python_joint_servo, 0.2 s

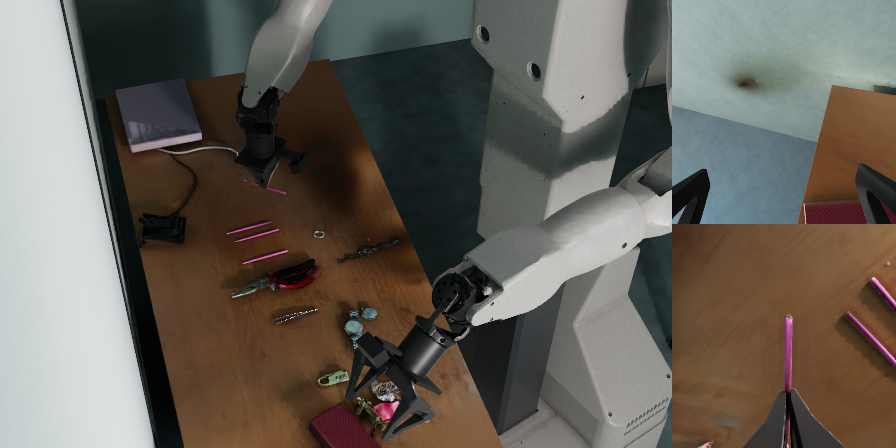R joints -6 -57 53 77 41 7 44, 341 -450 59, 0 0 -100, 87 50 0, 3. L joints -6 8 -1 -97 0 40 0, 591 269 282, 77 5 -63, -3 -99 -12, 89. Torso joints -38. Base. Camera 1136 971 1544, -40 -58 -70, -82 57 0
right.servo_j([-0.111, -0.995, 0.929, 1.339, 0.718, 0.129, 0.770])
right.gripper.move(0.003)
left.servo_j([-0.105, 0.133, -0.017, -1.689, 0.008, 0.702, 0.003])
left.gripper.move(0.089)
torso.move(-0.038)
base.move(0.000, 0.000, 0.000)

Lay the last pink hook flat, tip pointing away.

right.servo_j([-0.210, -0.956, 1.034, 1.322, 0.928, 0.311, 0.776])
right.gripper.move(0.000)
base.move(0.000, 0.000, -0.001)
